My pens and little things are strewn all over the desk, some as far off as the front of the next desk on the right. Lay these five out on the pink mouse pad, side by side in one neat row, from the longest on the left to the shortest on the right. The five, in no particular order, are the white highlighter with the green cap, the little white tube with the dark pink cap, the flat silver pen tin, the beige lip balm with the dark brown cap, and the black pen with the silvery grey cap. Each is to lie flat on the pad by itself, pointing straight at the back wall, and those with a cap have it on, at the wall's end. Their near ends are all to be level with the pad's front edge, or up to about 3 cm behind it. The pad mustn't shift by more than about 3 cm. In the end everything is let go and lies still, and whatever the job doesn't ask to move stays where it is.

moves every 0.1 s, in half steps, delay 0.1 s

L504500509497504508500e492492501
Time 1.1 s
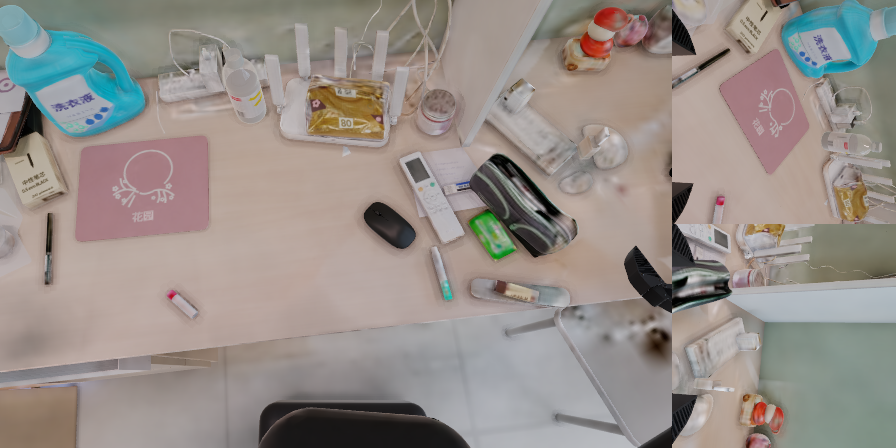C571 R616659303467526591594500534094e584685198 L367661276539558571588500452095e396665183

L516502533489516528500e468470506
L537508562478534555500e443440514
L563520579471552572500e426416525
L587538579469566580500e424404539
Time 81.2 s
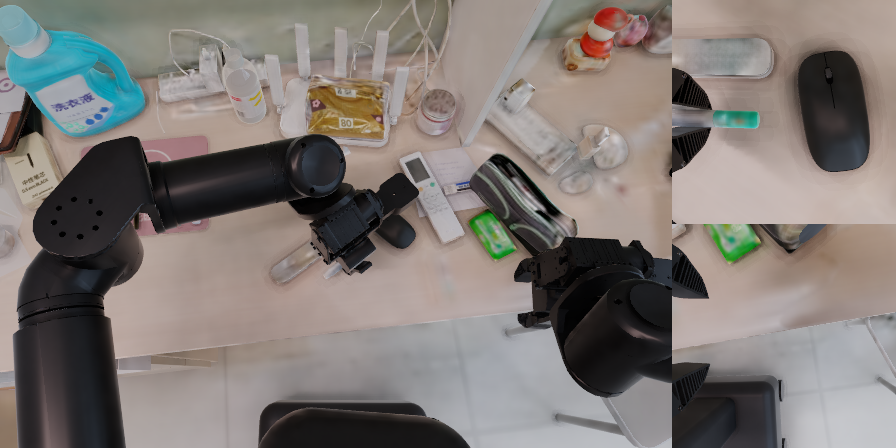C571 R577687281500600500495500400054e632612234 L501704301499600499564500424014e433616283

L248510641499420508490e384464466
L197500633503408507490e373462450
L308496572503444505490e425476466
L306488548504444501490e428480458
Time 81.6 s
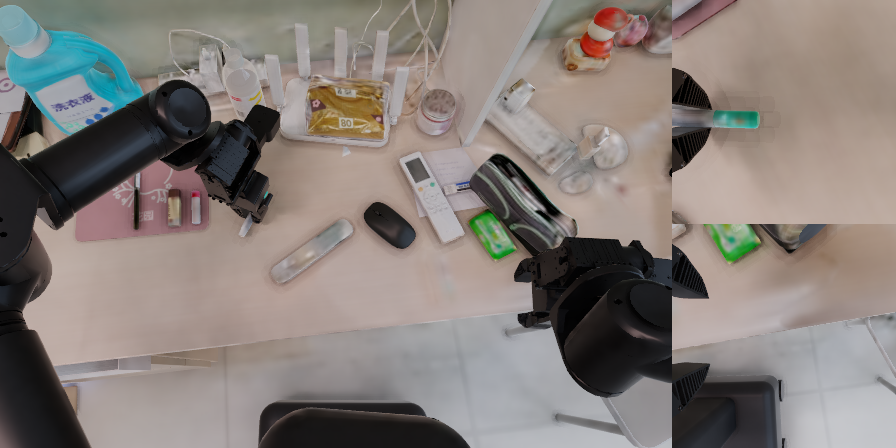C571 R577687281500600500495500400054e632612234 L454705325496600497594503466014e413611276

L276482534505432493490e417482444
L236482529508426499490e410486435
L342488506506456499490e451492458
L441494501502484498490e483496485
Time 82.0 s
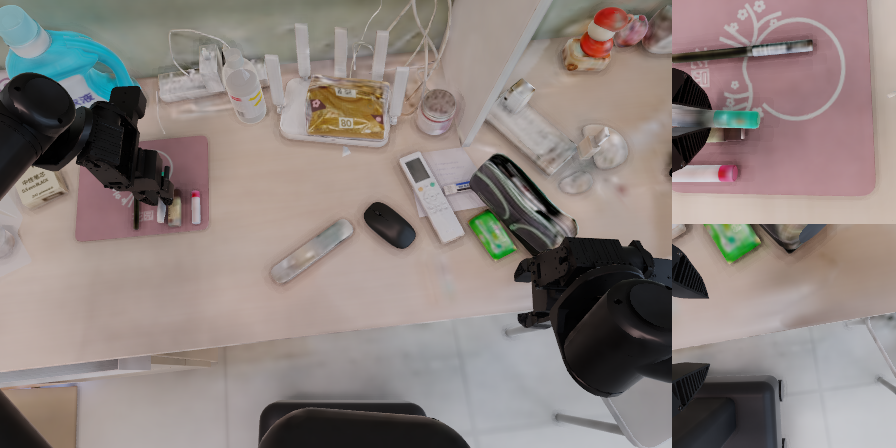C571 R577687281500600500495500400054e632612234 L412703330499600499600501508014e399608267

L491496502
hold
hold
hold
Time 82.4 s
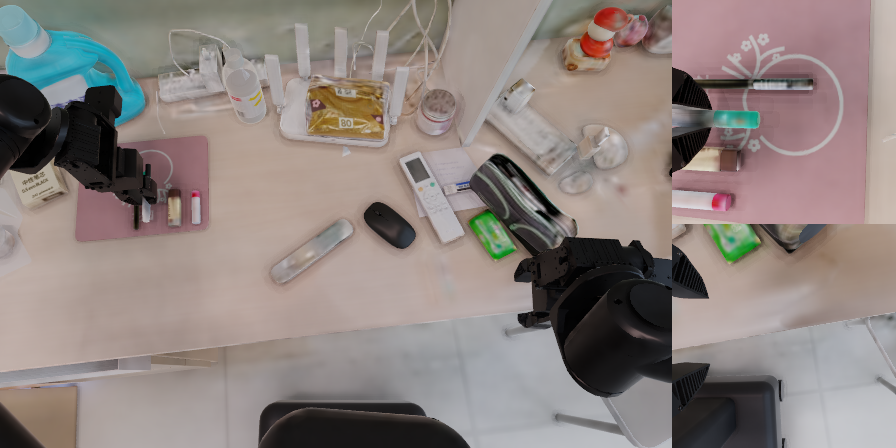C571 R577687281500600500495500400054e632612234 L408702330500600500599500512014e397607265

hold
L502510502
L502524500
L500526500
L500524500
L500524502
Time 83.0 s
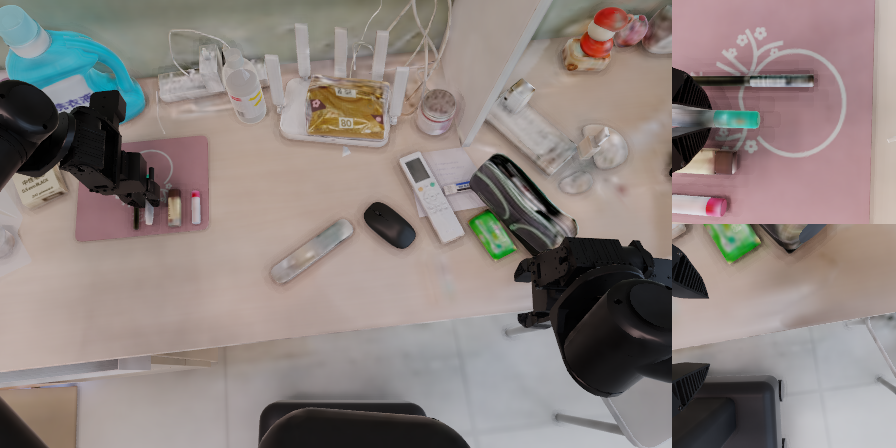C571 R577687281500600500495500400054e632612234 L408706330500600500599500512014e397609266

L500520500
L500514500
L500512502
L500510500
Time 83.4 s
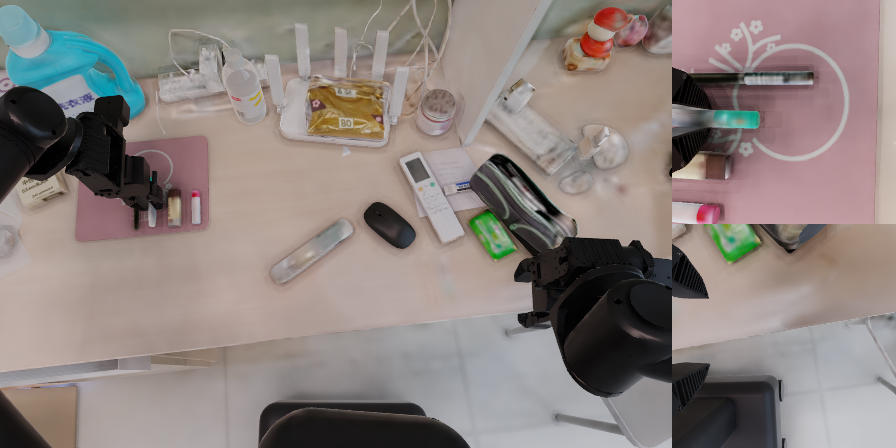C571 R577687281500600500495500400054e632612234 L408710330500600500599500512014e398611266

L500506500
L502502500500500500514
L500502500500500500511
L500502502500500500509
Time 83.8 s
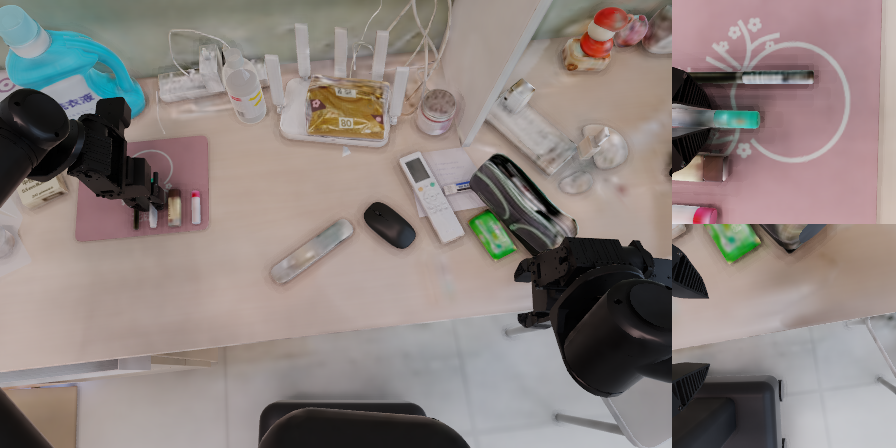C571 R577687281500600500495500400054e632612234 L408711330500600499599500512018e398611266

hold
hold
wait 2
L500488500
L500476500
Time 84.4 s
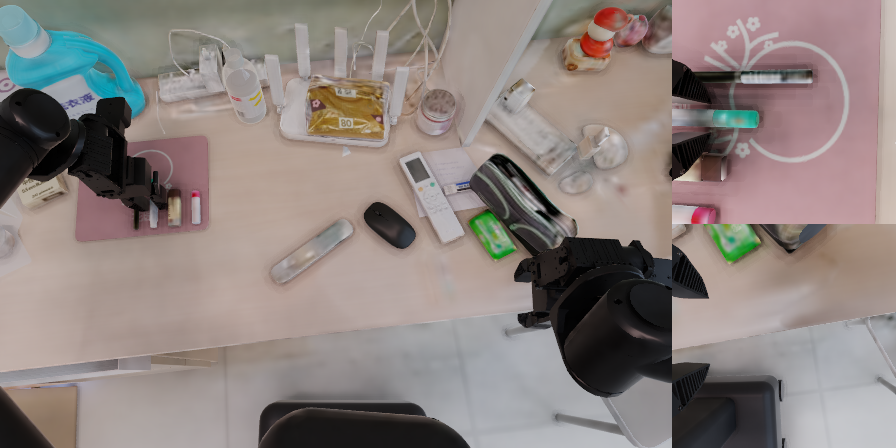C571 R577687281500600500495500400054e632612234 L408711330500600499599500512024e398611267

L500470502
L498470500
L498472498500500500531
L498472498500500500531
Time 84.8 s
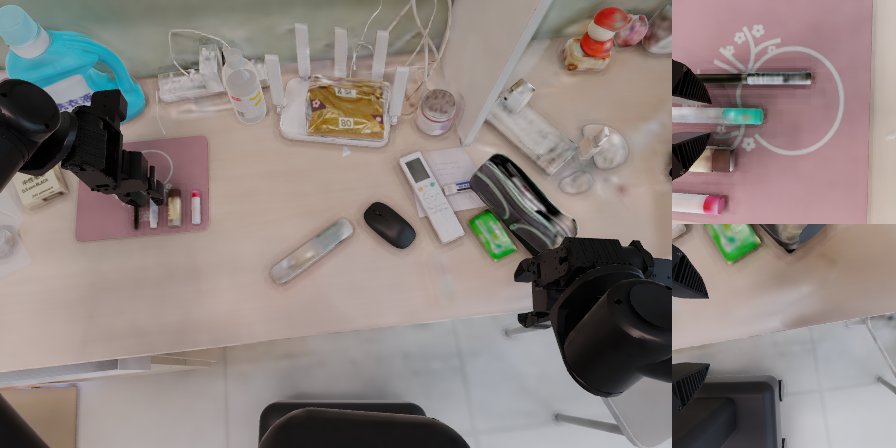C571 R577687281500600500495500400054e632612234 L408705331500600500599500512027e397609266

L498482498500500500523
L498494500500500500509
L496500497
L496500497
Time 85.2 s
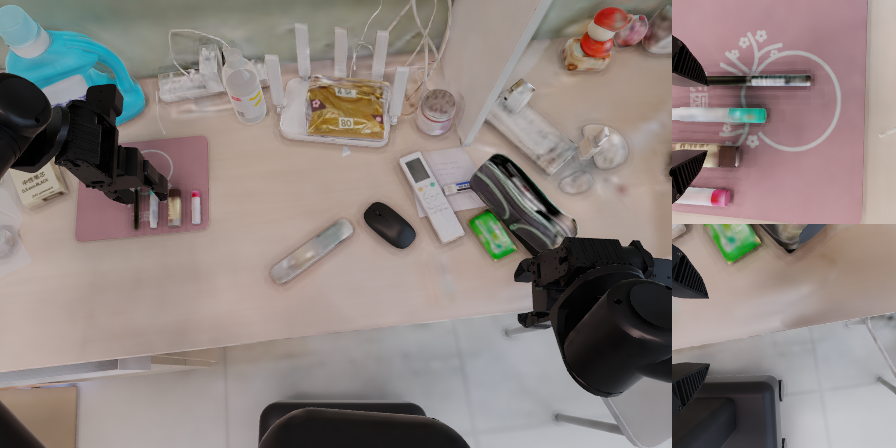C571 R577687281500600500495500400054e632612234 L408702331501600500599499512053e397607265

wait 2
L508502499500502500500e500498500
L539504499502514500500e506496503
L582508499504530501500e512494510
L625506493504544501500e523492518
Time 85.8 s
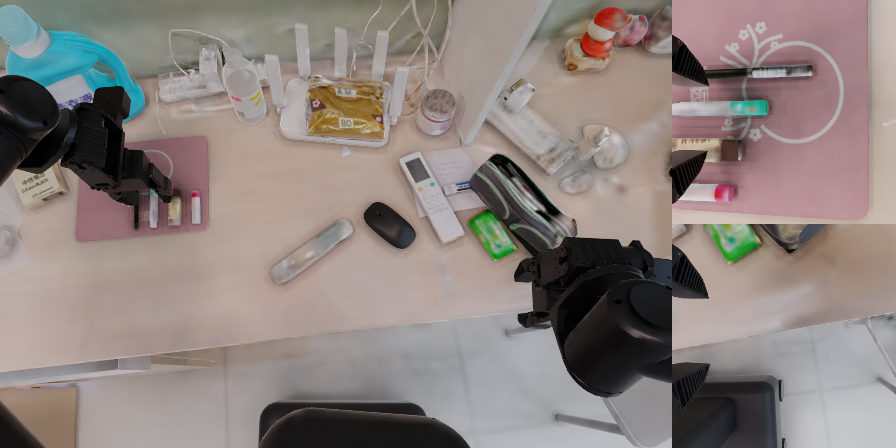C571 R577687281500600500495500400054e632612234 L412703330500600500600500505054e398607266

L655504484506554499500e529488522
L672504471509560498500e533488522
L681502454509566496500e536488523
L680498438509568494500e536486523
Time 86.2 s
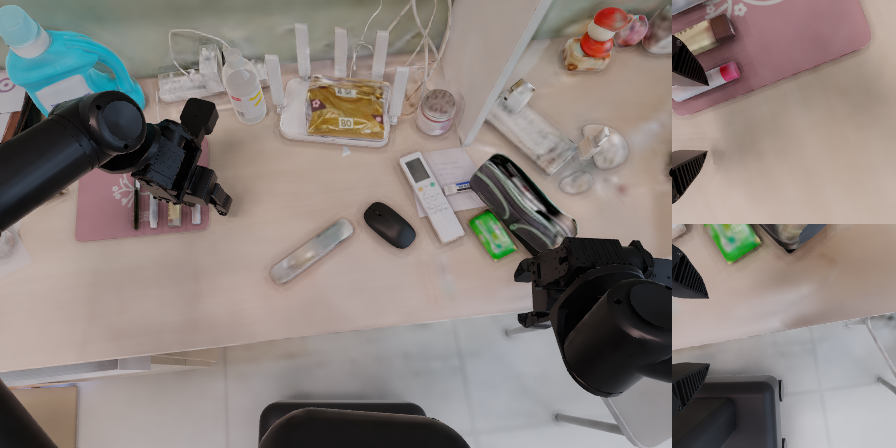C571 R577687281500600500495500400054e632612234 L442705326501600506595501468054e403605270

L671492424510566492500e535486521
L652490416508560491500e531488518
L625490419508552491500e528490515
L592492432505540493500e521492510
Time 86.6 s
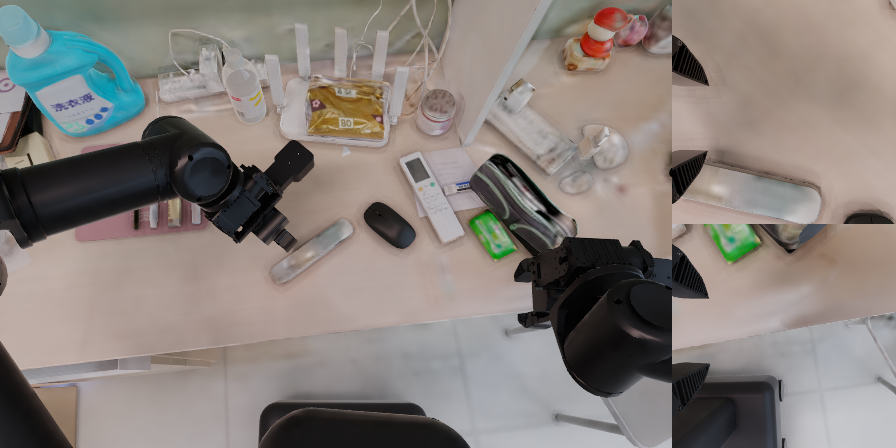C571 R577687281500600500495500400054e632612234 L474704312509599510572500430054e409603274

L553494453503524494500e511494506
L524494482503510496500e504498501
L507496497
L504498501
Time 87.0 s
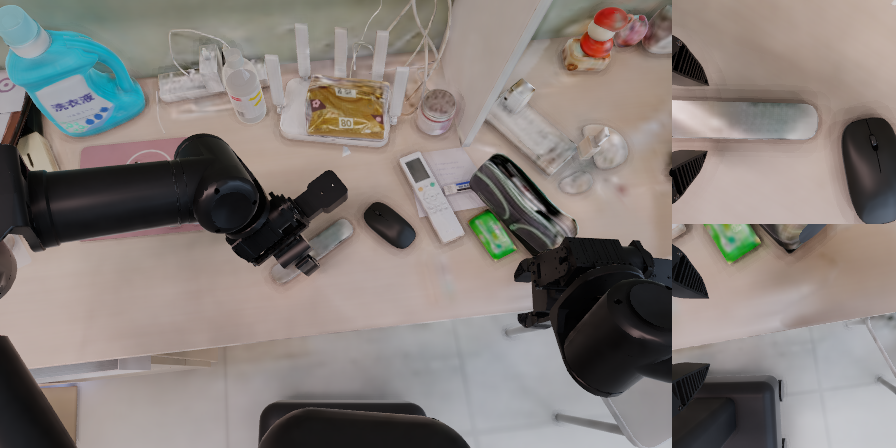C571 R577687281500600500495500400054e632612234 L484703304514599510561500421054e412602275

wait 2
L509506506
L517514509
L515512507
L515512507
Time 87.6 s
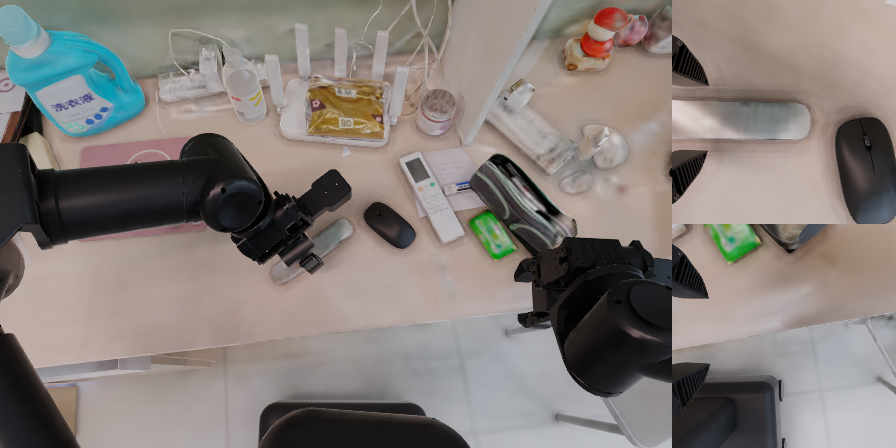C571 R577687281500600500495500400054e632612234 L486705305514598511561500420054e414603276

L518516511
L515512509
L506516503
L502522500
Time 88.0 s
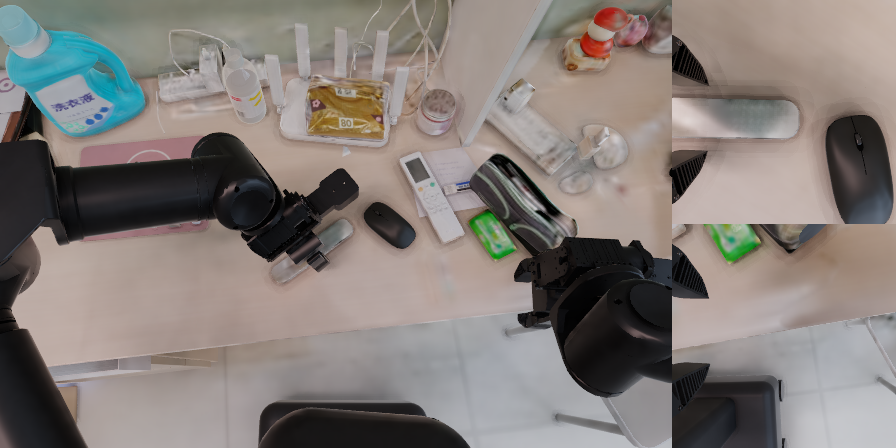C571 R577687281500600500495500400054e632612234 L488707307514598511561500420054e416604277

L500520498
L500516498
L500514500
L500514498
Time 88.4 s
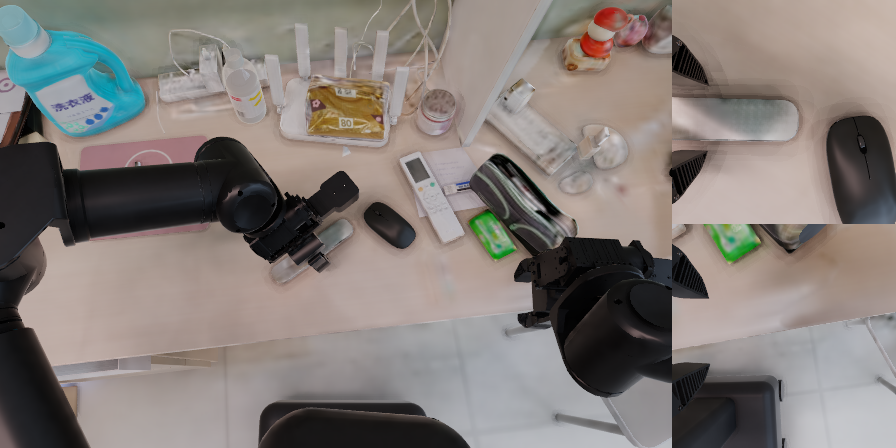C571 R577687281500600500495500400054e632612234 L488710307514598511561500420054e417606278

L498510498
L500506498500498500473
L500504500500498500473
L498502498498500502479
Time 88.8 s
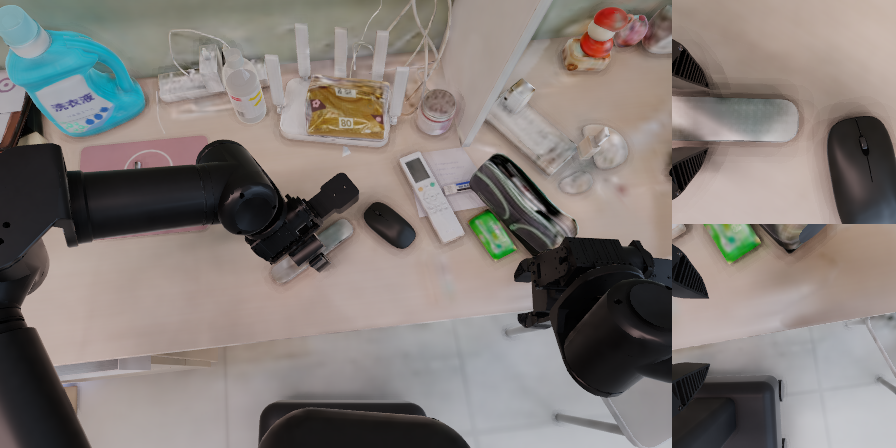C571 R577687281500600500495500400054e632612234 L489711307514598511561500421043e417607278

L498502498498500502492
L498502498500500500492
L498502498500500500491
L498490498
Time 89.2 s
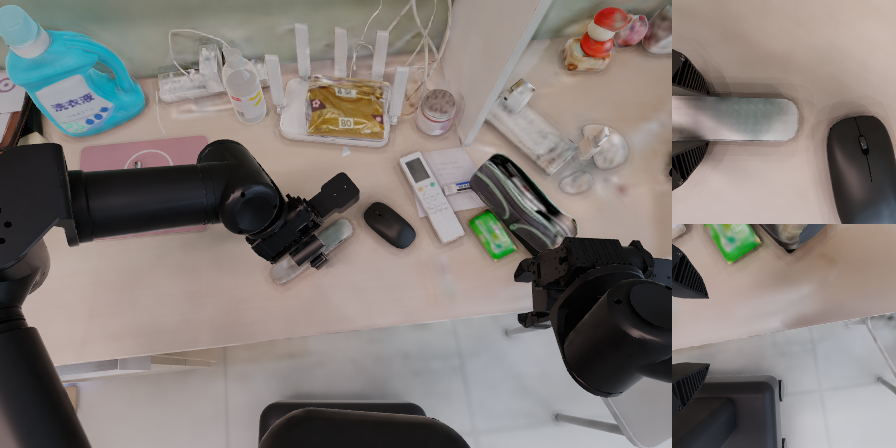C571 R577687281500600500495500400054e632612234 L489711307514598511561500421037e417606278

L498478500
L500470502
L501466504
L503464505
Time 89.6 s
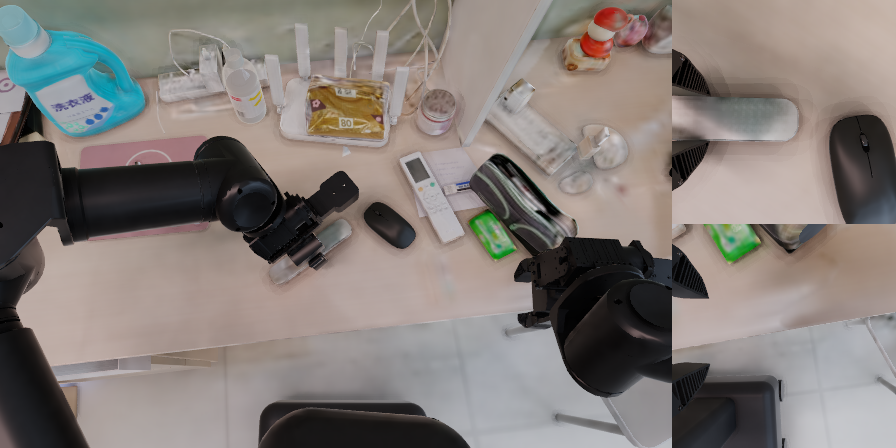C571 R577687281500600500495500400054e632612234 L488708306514599510561500421037e417605278

L503464507
L503476505
L503488505
L502496502
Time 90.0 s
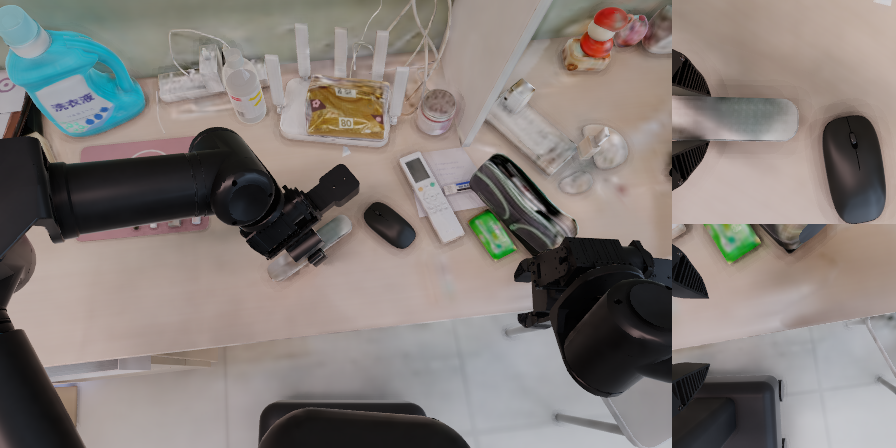C571 R577687281500600500495500400054e632612234 L488703307514599510561500421037e416602277

L502496502
L504496503
L504496503
L502496502
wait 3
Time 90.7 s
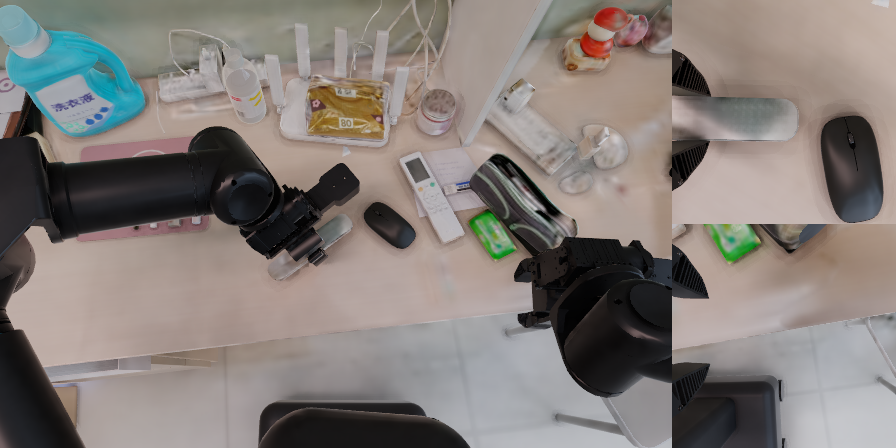C571 R577687281500600500495500400054e632612234 L488703307514598511561500421037e416602277

hold
L492500511500496500490e498500500
L468498543500486500490e487504495
L430496585502470498490e472510489
L387496615504456499490e459516482
L345498624502448500490e451520477
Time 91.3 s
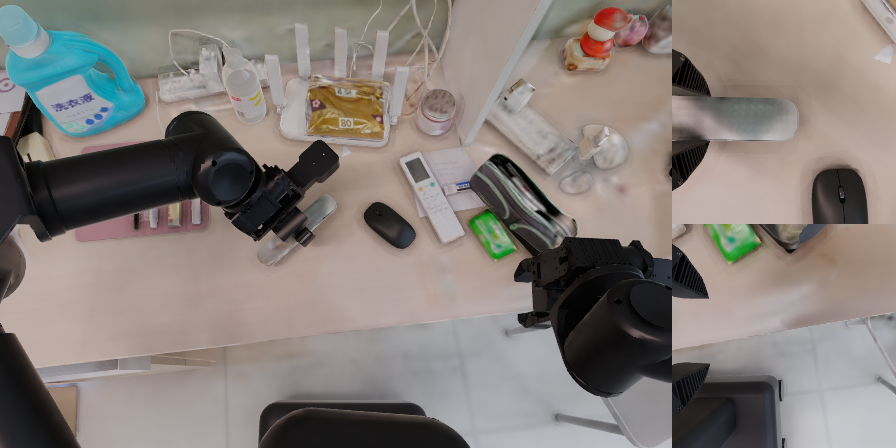C571 R577687281500600500495500400054e632612234 L479702318513598514571500430037e412603275

L305500621500440500490e448522472
L274500603500434498490e443522465
L253502572500432500490e444522461
L247504539498434500490e448522462
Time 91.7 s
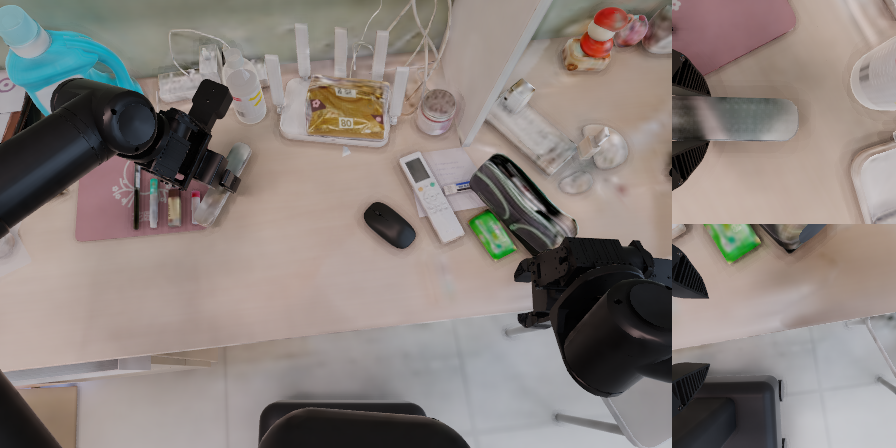C571 R577687281500600500495500400054e632612234 L438701340506598518594500466037e402607269

L265506508498440500490e456520463
L297504485498448500490e463516467
L346504474498460500490e474512475
L406504479498476500490e484508485
